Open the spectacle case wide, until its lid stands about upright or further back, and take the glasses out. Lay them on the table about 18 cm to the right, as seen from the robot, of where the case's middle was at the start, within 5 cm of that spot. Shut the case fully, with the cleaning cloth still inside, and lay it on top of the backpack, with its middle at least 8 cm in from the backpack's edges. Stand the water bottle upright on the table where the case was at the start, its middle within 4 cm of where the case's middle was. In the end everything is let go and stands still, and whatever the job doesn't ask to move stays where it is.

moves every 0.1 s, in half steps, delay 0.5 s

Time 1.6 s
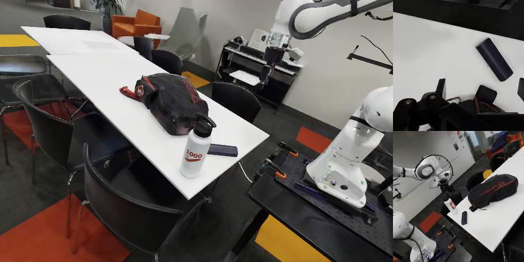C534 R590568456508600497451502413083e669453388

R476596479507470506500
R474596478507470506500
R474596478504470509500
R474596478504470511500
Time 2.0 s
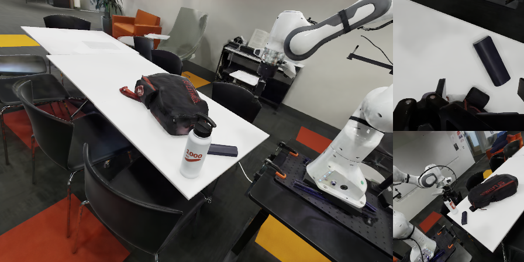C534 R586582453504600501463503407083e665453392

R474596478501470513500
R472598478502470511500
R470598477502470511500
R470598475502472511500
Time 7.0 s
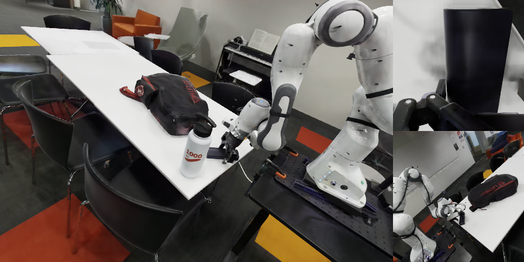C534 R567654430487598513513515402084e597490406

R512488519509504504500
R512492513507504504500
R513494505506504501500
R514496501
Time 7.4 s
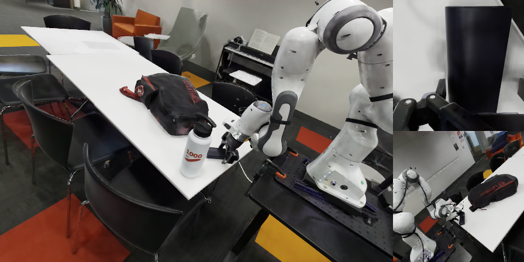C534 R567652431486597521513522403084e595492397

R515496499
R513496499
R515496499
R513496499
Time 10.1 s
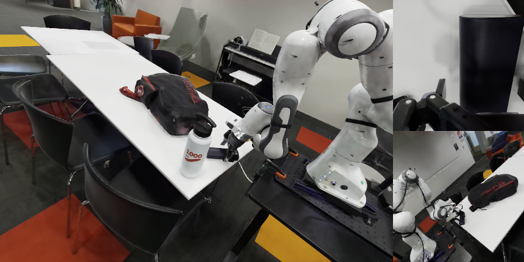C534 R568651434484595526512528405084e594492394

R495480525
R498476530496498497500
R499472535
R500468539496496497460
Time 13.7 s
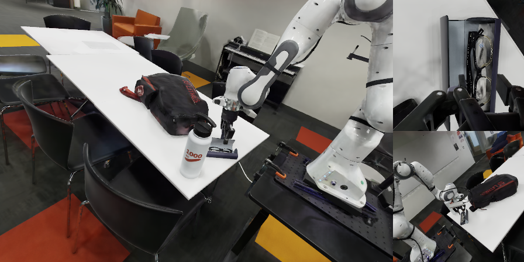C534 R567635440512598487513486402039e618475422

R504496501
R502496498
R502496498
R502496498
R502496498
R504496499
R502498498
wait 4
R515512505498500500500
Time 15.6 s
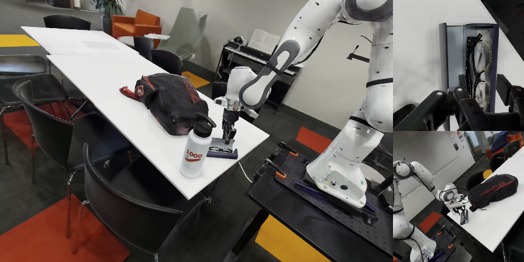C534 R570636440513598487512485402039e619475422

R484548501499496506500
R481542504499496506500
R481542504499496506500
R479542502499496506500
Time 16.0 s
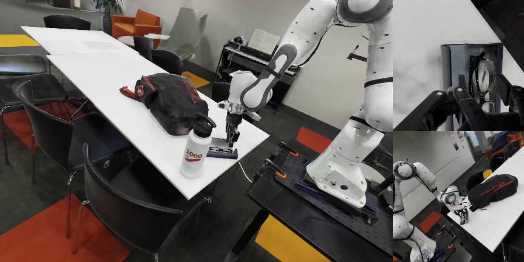C534 R576641441515598484511482402039e619477426

R479540502501496506500
R479542502501496506500
R482542500501496506500
R482542500501496504500
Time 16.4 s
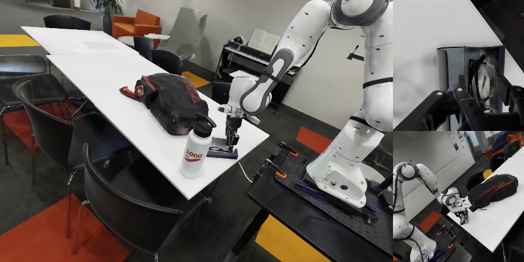C534 R576644440515597483511482402039e617479427

R482538500499496504500
R481534502
R483532503
R484532501499496504500
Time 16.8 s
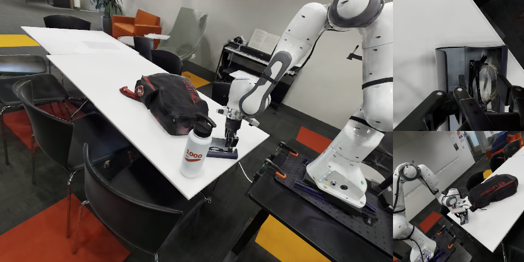C534 R576647439515597483511482402039e615481428

R484532501499496504462
R484530499499496504462
R486530497499496504464
R489530494499496504474e483524511
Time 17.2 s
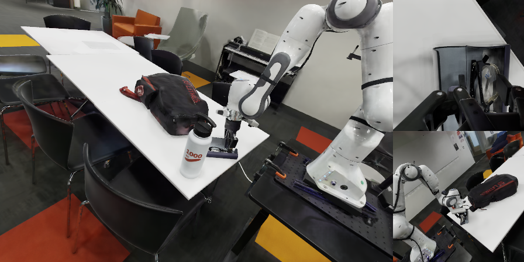C534 R576648439514598483511482402039e615482429

R491530492499496504483
R491532494500496502486
R491532494500496502487
R491532494500496502487
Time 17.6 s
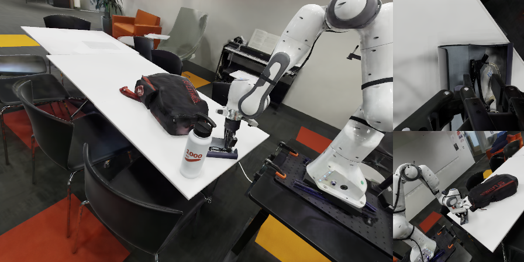C534 R575647440514598484511482402022e615482429

R491532494
R491532494
R491532494
R493532494
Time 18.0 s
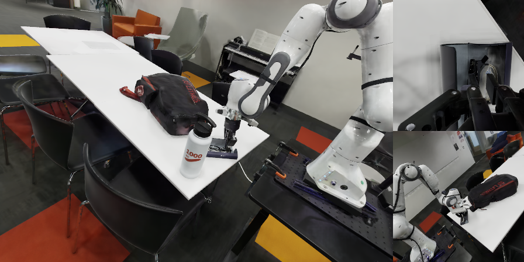C534 R575647440514598484511482402014e615482429

R493532494
R493532494
R493532494
R493532494
R493532494
R493532494
R493532494
R493532494
R493518496508498512490
R493506496518498520490
R492492498529498528490
R494480501536500532490
R498472502543500531490
R498464502545500530490
R498456500543498527490
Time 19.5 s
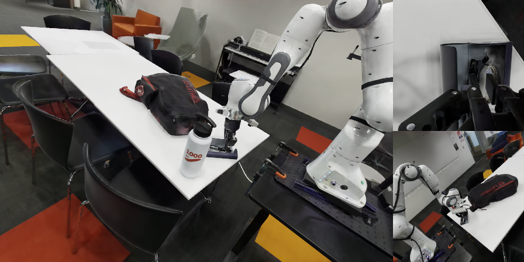C534 R575647440512598485512484402013e614482428

R500450498539498527491
R506432483522500521493
R510416469507500514494
R520400473496500511494
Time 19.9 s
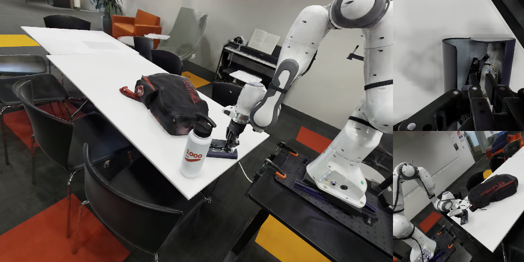C534 R574646439498600502514502401010e611480420

R524384481490498510495
R544406513491498504495
R559434543494496499495
R566458567499494496495
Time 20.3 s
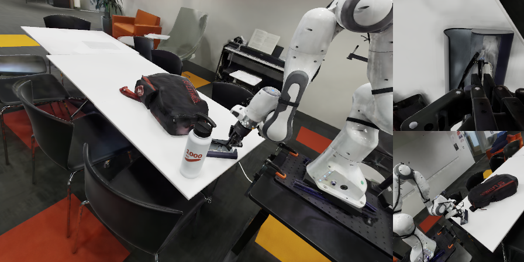C534 R573640437486597518515520403006e608478406

R552478554501494496495
R549486557501494494495
R549492559502492492495
R554492573502492492495
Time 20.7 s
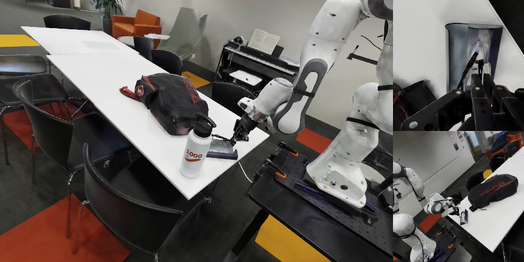C534 R575628435482597516514519403006e618469405

R542490562501494494495
R543490568499494494495
R542490572499492494495
R546490583500492492495
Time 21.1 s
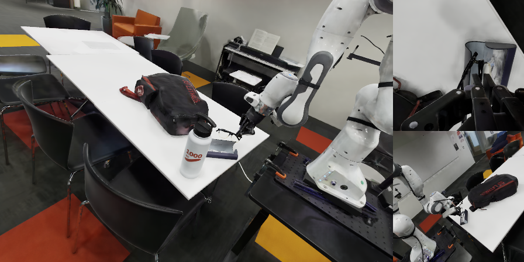C534 R583625444483597516515519403006e626465410

R537490567499494494495
R535494569497492493495
R537498569495492493495
R543502580494490491495
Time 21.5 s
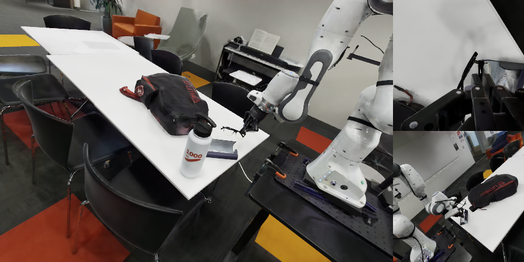C534 R590625453486598516516519403006e629465414

R543526578482492486495
R535550569471492482495
R518548549476494487495
R501564533474494488495
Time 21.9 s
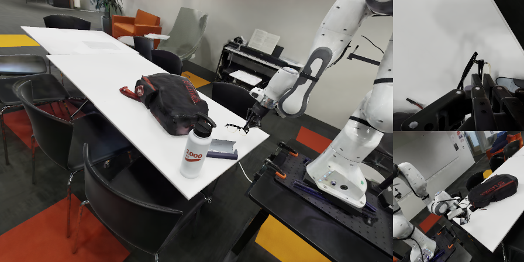C534 R597625463489598515518517403006e634465420

R491572514472494488495
R485574505470496488495
R482560507475496493495e500556569
R484552509480498496495e501552562
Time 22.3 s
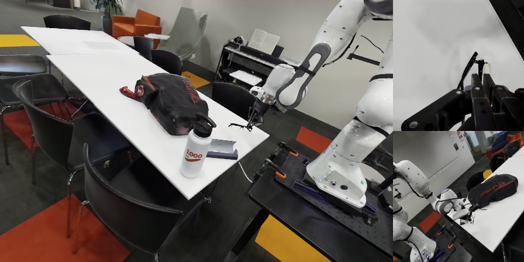C534 R604628472496600507521508403006e642466429

R488546510482498496495
R492540509486498497495
R492536509486498497495
R491528506490498498495
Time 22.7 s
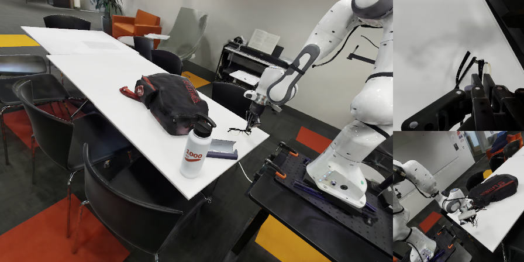C534 R605635474503600495523494403006e643472438

R491526506492498500495
R493526505494498501495
R493526503
R495526503
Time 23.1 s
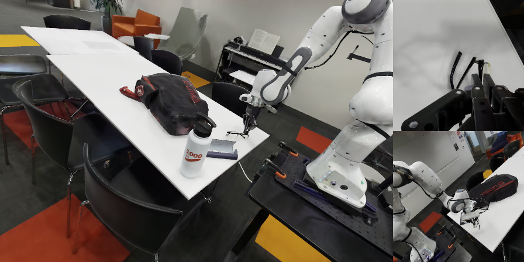C534 R605641475506599488522487403006e643477444

R495520505
R496516507
R496512507
R497510505
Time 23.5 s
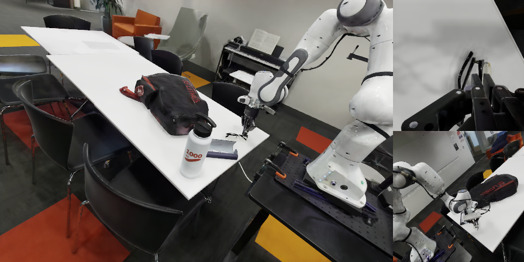C534 R604644475507599485522484404006e642480446

R497510505
R497510505
R499510504
R500508502
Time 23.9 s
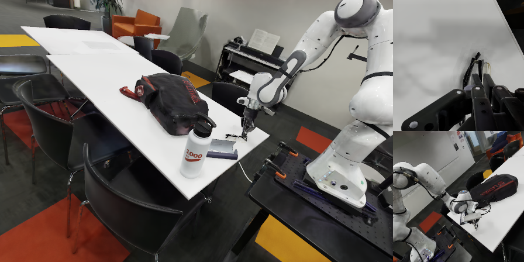C534 R604645475507599484522483404006e642481448

R500506500
R500506500498500500528
R500506500500500500528
R500506500500500500526
R500502500500500500516
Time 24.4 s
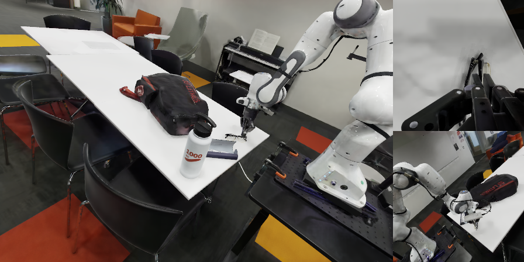C534 R603646475507599484523483404005e641482448

R500496502500500500507
R502494502
R502494502
R500494498
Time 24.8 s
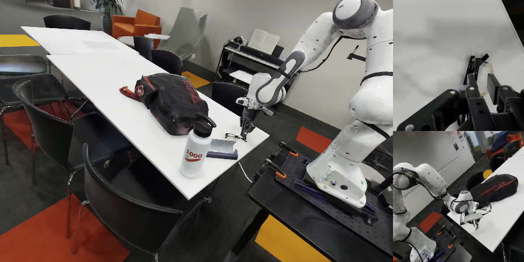C534 R603647475507598484523482404021e641483449

R500494498
R500494498
R500494498
R500494498
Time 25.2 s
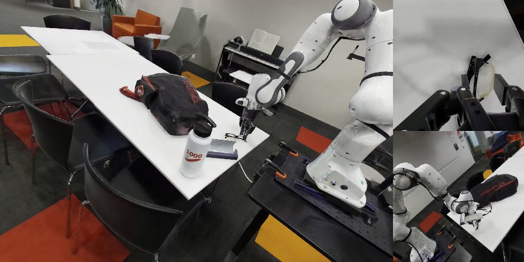C534 R603647475507598483523482404033e641483449

R500494498
R500494498
R500494498
R501496496
R501496496
R501498496
R503498496
R503500496
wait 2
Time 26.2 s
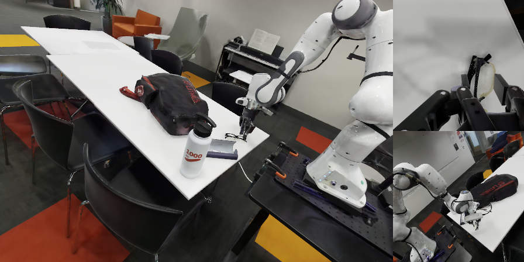C534 R603647476507598484523482404033e641483449

hold
hold
R500480500
R500460500
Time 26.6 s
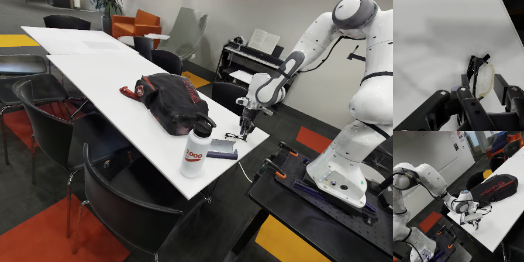C534 R603647475507598483523482404033e641483449

R491430496504500503468
R484406490505502503468
R462420478509504506471
R444442464512504509481
R430468453516506510490
R442488463514508509500
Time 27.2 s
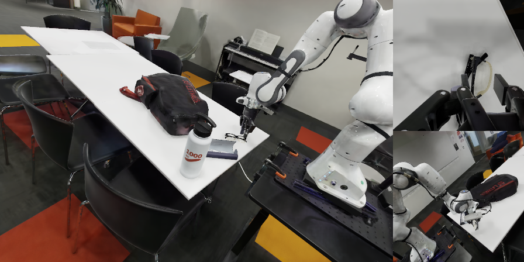C534 R603644475507598483523482404031e642481447

R436498464516508510500
R431500469518510512500
R421500469522510513500
R437500477516508510500
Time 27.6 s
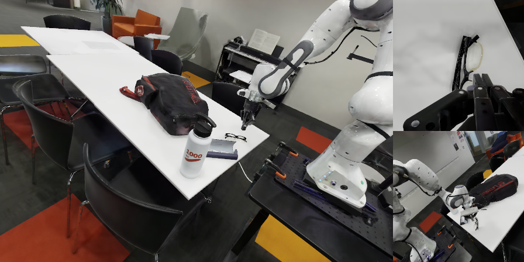C534 R597633473504599487523487404001e643473440

R437500477516508510500
R439498481516508511500
R441498482518508512500
R443500480514506511500
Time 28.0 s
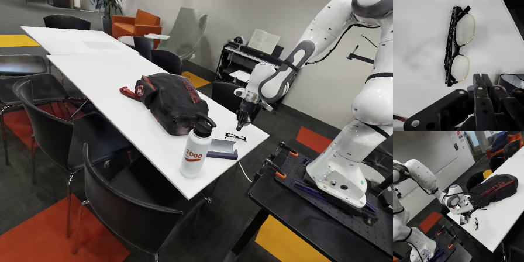C534 R588632466499600493521494402001e639472436

R451500482512506509500
R460502486511506508500
R467504491509504508500
R473504494509504508500
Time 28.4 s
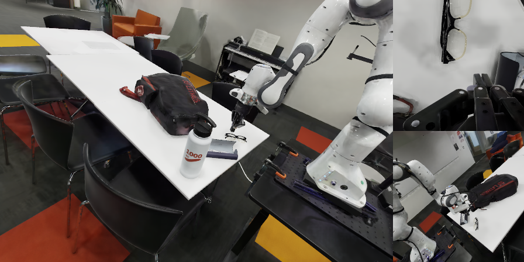C534 R578632462495600500518501402001e632472431

R475506495507504508500
R477508495507504506500
R475508493505502505500
R475510493505502505500
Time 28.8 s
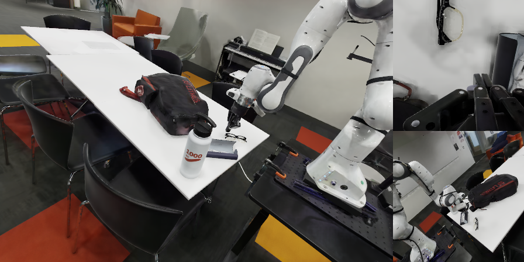C534 R572631458492600506515507401001e626472426

R480510496505502505500
R485510501503502505500
R489512502
R491512502
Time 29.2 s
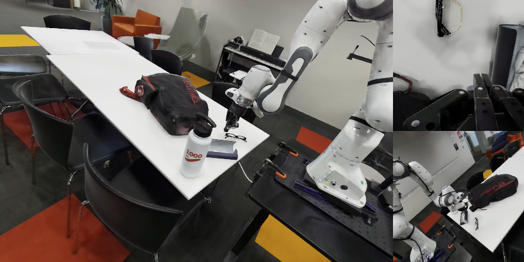C534 R569631457491599509514510401001e624472423

R491512504
R491512504
R491512502
R494512501
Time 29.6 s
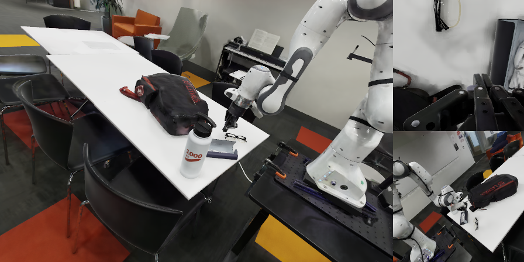C534 R567631456490599510514511402001e622472422

R494510501
R493506503
R493502505
R495498505
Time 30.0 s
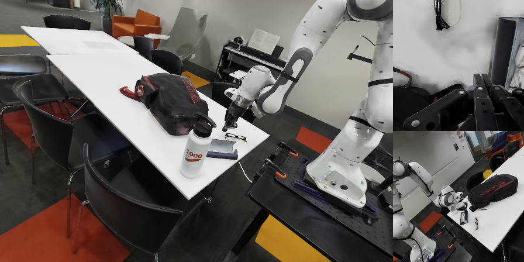C534 R567631456489599510513512402001e622472422

R497498504
hold
hold
hold
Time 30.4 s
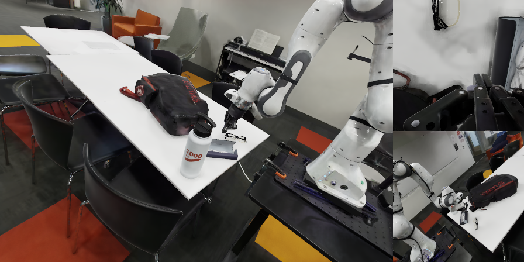C534 R567632456488599510513512402001e621473422

hold
R501518494
R502536490
R499552484500502500500
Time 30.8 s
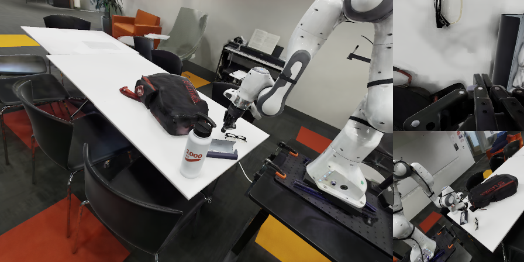C534 R566632456488599511513512402001e620474423

R496562481
R496548471
R496532460
R498512453
R500496449
R508492442
R513492439
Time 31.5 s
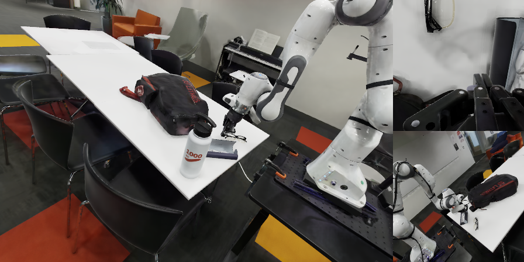C534 R567638454489599510513512402001e616477422

R515492450
R517500448
R516504450
R516508454
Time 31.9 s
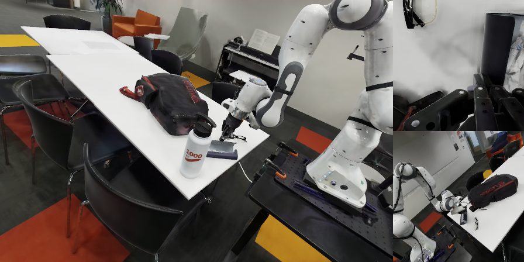C534 R566641448489599511514512402001e611480419

R516510461
R514508474
R512506482
R511504486
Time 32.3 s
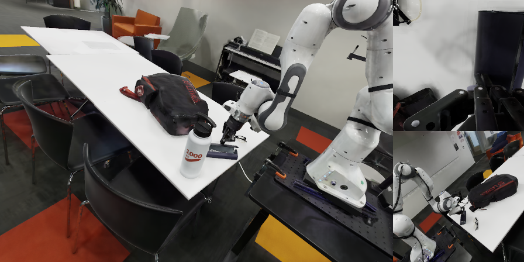C534 R566641442488599511513513402001e609479414

R511504484
R510504482
R509502486
R508500491
